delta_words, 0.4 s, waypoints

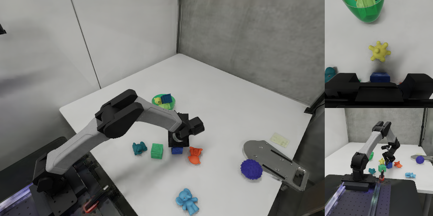R 74 695 453, -4 85 53, 100 2 4, 44. Camera 731, 0 69 73, 100 0 0

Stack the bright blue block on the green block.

R left 17 up 110 away 3 tipaway 5 cw 5 tipright 9 close 44
